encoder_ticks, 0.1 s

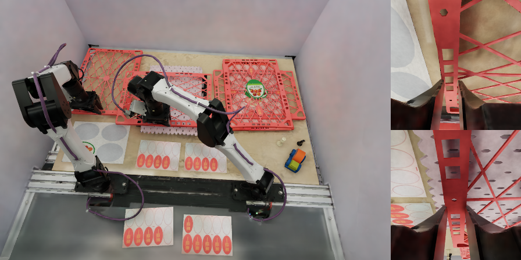R joints 58 145 140 -85 1 -33, 261 73 76, 1 0 -100, 100 2 1, 25. L joints 21 111 76 -56 0 -69, 322 395 40, -1 -1 -100, 100 0 -1, 20. Camera -180 -47 867, 46 0 -89, 5 -100 2
2707,3693,3642,1083,2060,1668,25,2291,3307,2908,1415,2050,1265,20

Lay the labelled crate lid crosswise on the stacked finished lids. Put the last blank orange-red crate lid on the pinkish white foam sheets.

2707,3693,3642,1083,2060,1668,8,2291,3305,2901,1426,2051,1265,6
